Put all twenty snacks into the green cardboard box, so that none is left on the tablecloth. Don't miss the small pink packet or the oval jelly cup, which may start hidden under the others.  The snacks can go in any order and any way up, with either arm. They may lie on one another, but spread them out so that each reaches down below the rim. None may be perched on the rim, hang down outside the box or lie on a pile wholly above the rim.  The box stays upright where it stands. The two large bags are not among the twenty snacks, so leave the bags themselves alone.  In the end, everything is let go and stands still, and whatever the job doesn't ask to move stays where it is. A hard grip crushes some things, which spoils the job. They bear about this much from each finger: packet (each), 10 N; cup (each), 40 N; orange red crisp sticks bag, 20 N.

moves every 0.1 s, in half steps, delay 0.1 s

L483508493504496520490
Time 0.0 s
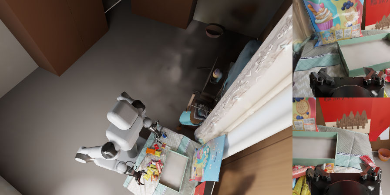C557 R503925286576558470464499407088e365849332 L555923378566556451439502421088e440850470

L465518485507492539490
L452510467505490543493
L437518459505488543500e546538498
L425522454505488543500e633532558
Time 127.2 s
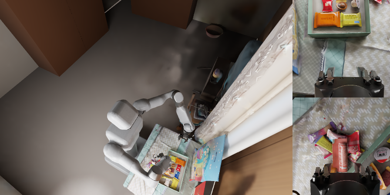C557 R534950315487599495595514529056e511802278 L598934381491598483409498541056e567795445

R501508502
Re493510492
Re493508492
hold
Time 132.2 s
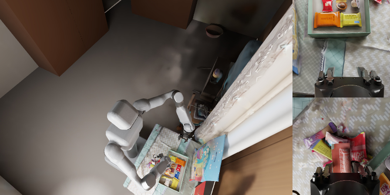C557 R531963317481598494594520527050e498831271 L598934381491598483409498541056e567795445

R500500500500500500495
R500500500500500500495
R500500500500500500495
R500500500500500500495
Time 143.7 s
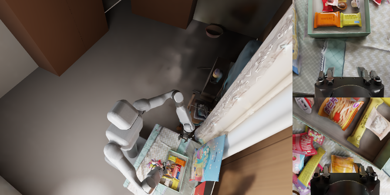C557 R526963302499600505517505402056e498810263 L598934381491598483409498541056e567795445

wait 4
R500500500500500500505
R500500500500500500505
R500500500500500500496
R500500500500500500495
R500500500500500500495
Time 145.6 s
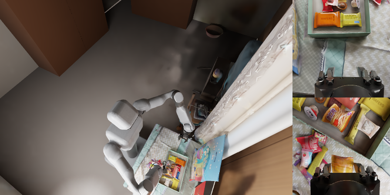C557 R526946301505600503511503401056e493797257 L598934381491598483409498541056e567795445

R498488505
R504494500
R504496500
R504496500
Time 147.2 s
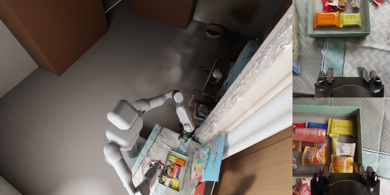C557 R544949293528595486462498408056e487810254 L598934381491598483409498541056e567795445

R504532495
R501524497
R499516498500500500512
R499508498500500500512
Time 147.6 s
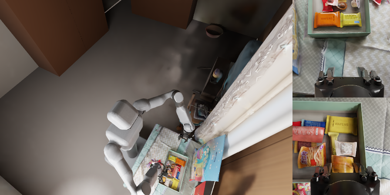C557 R545955292528595485460497408058e489815256 L598934381491598483409498541056e567795445

R499504498500500500509
hold
hold
hold
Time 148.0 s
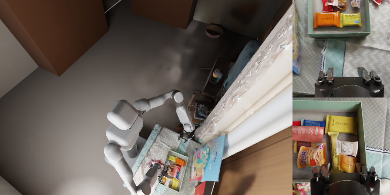C557 R545955292528595485460497408067e489815256 L598934381491598483409498541056e567795445

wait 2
R500486500
R500472500
R495444512502496504500
R488424525504492507500
R472432563507486510482
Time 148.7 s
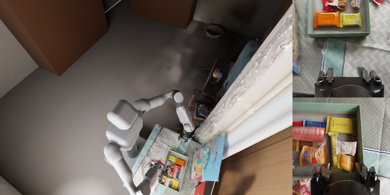C557 R544948293527595486462497407067e488811255 L598934381491598483409498541056e567795445

R452452592509482513482e494490494
R438478613509480518487e506516506
R441492614509482518500
R439508615509482520500
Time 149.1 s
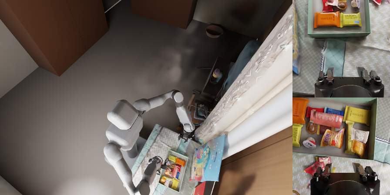C557 R534940310518598494474499404050e489808255 L598934381491598483409498541056e567795445

R441518609507482521500
R456538578505482522500e525558534
R474554548504484520500e511566528
R492550518501494511500
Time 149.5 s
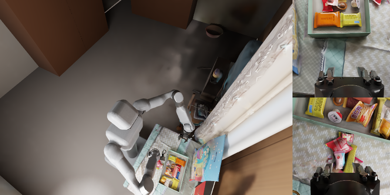C557 R523946329503600500487500401050e495816262 L598934381491598483409498541056e567795445

R500538509
R502526499
R499518498e487526498
R502508499e488520495
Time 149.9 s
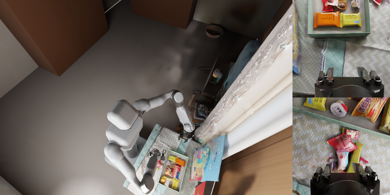C557 R523953331500600500489500401050e496823265 L598934381491598483409498541056e567795445

hold
hold
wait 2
R503504496500500500495
R504510495500498500495
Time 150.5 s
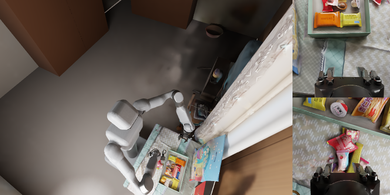C557 R523954331500600500489500401049e495825264 L598934381491598483409498541056e567795445

R503510496500498500495
R499512498500500500495
R499514503e488522499
R499516503e487524500
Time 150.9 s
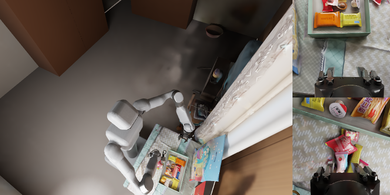C557 R524956330500600500490500401043e494826265 L598934381491598483409498541056e567795445

R498516501
R500514500
R501514502
R499514503
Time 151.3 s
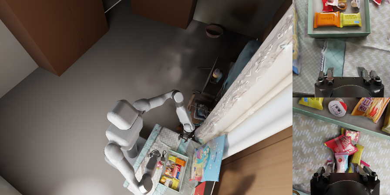C557 R524959330500600500489500401042e493830265 L598934381491598483409498541056e567795445

R498512501e488518499
R498510501e487520498
R498508501
R500504500
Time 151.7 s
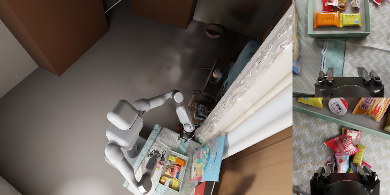C557 R523961331500600500490500401042e491832265 L598934381491598483409498541056e567795445

R500504500
hold
R499504503
R499504503e490512499
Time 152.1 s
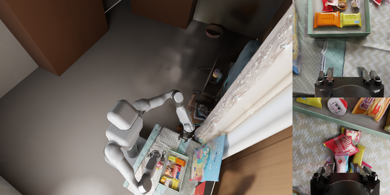C557 R524962330500600500489500401042e491833265 L598934381491598483409498541056e567795445

R499504503e490514499
hold
R502502499
R502504499
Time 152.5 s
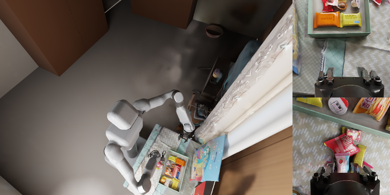C557 R523962331500600500489500401042e490835265 L598934381491598483409498541056e567795445

hold
hold
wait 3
R499500503500500500495
R498500501500500500495
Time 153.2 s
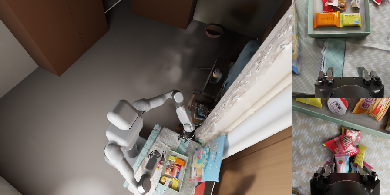C557 R524963331500600500489500401041e490835265 L598934381491598483409498541056e567795445

R500500500500500500495
R500500500500500500495
R500500500500500500495
hold
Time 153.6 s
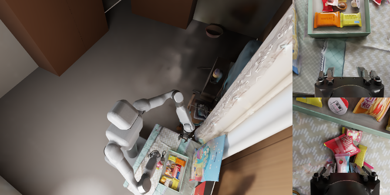C557 R524963331500600500489500401035e490835265 L598934381491598483409498541056e567795445

hold
hold
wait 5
R500478500
R500458500
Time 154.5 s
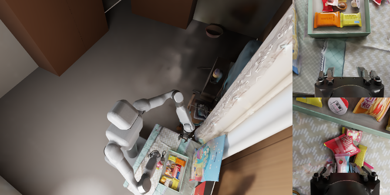C557 R523962331500600500489500401034e490834265 L598934381491598483409498541056e567795445

R507426501
R508406502
R540410503502498492500e486468474
R566424505505498488500e490478481
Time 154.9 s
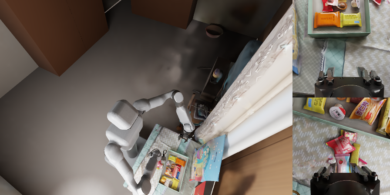C557 R525948330501600500489500401034e490828261 L598934381491598483409498541056e567795445

R545460503505500493500
R516486500
hold
hold
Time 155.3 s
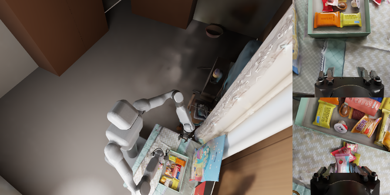C557 R533941331505600502490503401034e488825259 L598934381491598483409498541056e567795445

hold
R524496498502500495500
R550494500503500489500
R588494498503502489500
R611496499503502489500
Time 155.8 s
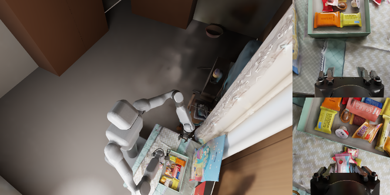C557 R539940331509600504491505401034e489825260 L598934381491598483409498541056e567795445

R627496495504502486500
R627498491504502486500
R622514491502502487500
R619528493502502487500
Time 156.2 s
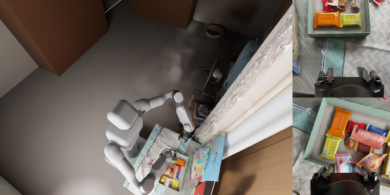C557 R563940332517598508492509401034e495826266 L598934381491598483409498541056e567795445

R579548494502502492500
R547558491502504492500
R516552491
R503540494
